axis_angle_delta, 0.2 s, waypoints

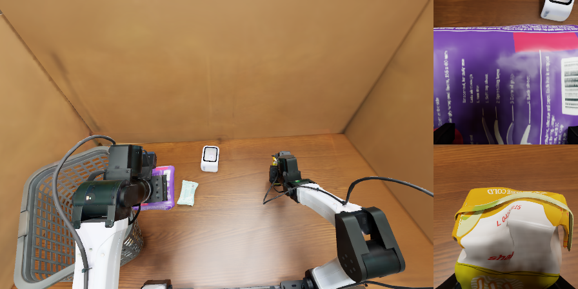R 435 -229 133, 75 -9 -65, -11 -99 1, 47. L 250 243 354, 54 0 -84, 2 -100 2, 67. Camera -40 59 851, 67 -2 -74, -5 -100 -2

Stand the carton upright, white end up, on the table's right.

right position: -0.1 -4.5 -1.8; rotation: -0.34 -0.92 -0.20 8.0; gripper: 4.4
left position: 0.7 5.3 4.7; rotation: 0.16 -0.50 0.85 11.7; gripper: 6.2
